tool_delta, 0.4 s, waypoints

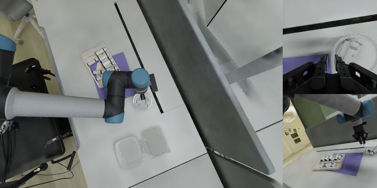R -4 790 156, 0 100 0, 22 0 -98, 17. Camera 887, 0 99 17, 100 0 0

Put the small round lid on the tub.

R500500486500500500507
